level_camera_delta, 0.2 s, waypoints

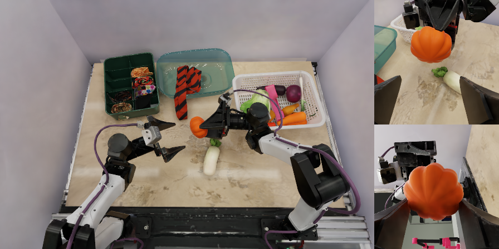R 41 717 280, -100 1 7, 1 100 -3, 70. L -49 710 253, 91 3 40, 40 0 -91, 86. Camera 921, -2 92 38, 100 2 0

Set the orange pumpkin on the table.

R502499501500500500460 L500500500500500500501
